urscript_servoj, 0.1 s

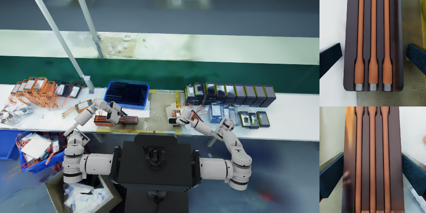R joints -44 84 24 -84 18 84 62, 488 -142 22, 51 2 -86, 4 -100 0, 67. L joints -121 -64 134 -83 -65 75 59, 467 294 20, 0 -50 -87, -100 1 0, 94. Camera -181 -25 1349, 51 2 -86, 4 -100 0
servoj([-0.7614, 1.4700, 0.4170, -1.4684, 0.3084, 1.4727, 1.0821]) # right
rq_move(73) # right
servoj([-2.1189, -1.1156, 2.3321, -1.4463, -1.1262, 1.3092, 1.0311]) # left
rq_move(1) # left

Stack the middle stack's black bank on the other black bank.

servoj([-0.7246, 1.4656, 0.4321, -1.5232, 0.3417, 1.5411, 1.0828]) # right
rq_move(183) # right
servoj([-2.1388, -1.0983, 2.3284, -1.4950, -1.1404, 1.3430, 0.9940]) # left
